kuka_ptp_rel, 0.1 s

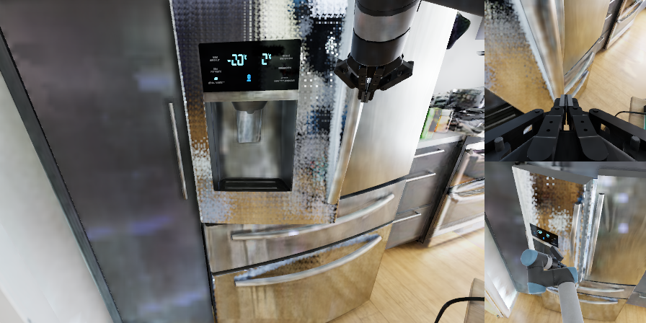R joints -159 -115 113 -110 -127 60, 356 122 419, 49 -46 -75, -71 -70 -4, 1. Camera -29 509 507, 86 -26 -43, -31 -95 -4

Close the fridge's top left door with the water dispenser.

PTP_REL {A1 0.83, A2 0.49, A3 0.04, A4 -1.32, A5 -0.85, A6 -0.73}
GRIP(0.0)
